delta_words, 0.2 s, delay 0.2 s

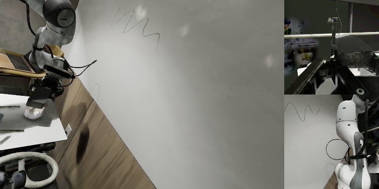R -296 361 489, 43 -12 -89, -90 -2 -43, 49. Camera 509, 16 25 96, 84 -54 0

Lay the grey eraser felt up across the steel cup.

R right 3 down 10 near 5 tipaway 1 ccw 2 tipleft 2 close 41
